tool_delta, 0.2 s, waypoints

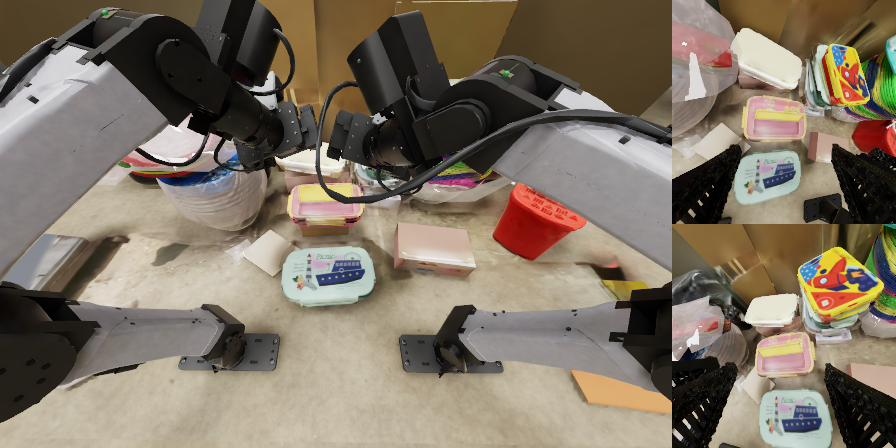R 44 243 358, -22 62 76, 93 35 -2, 93. L -81 245 365, 25 75 61, 94 -35 5, 93. Camera 553, -1 78 62, 100 1 0

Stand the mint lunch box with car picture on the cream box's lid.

R464526491493494496501 L464474491509499497501
